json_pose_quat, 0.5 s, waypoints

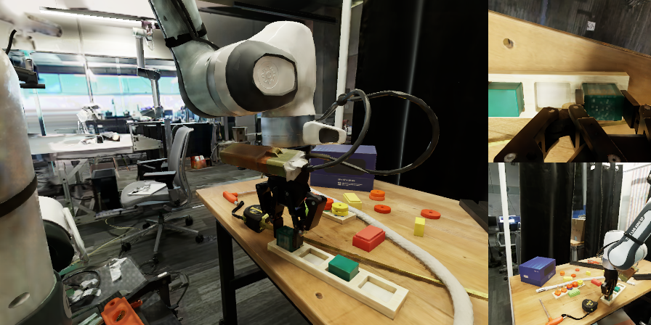R 379 -53 34, -1 -1 -100, 0 100 -1, 37. Camera 61 -307 261, 64 74 -21, 75 -66 -3
{"arm": {"position": [0.379, -0.053, 0.034], "rotation": [0.004, 0.001, -1.000, 0.003], "gripper": 0.037}}

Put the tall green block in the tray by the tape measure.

{"arm": {"position": [0.382, -0.051, 0.034], "rotation": [0.004, 0.000, -1.000, 0.000], "gripper": 0.000}}
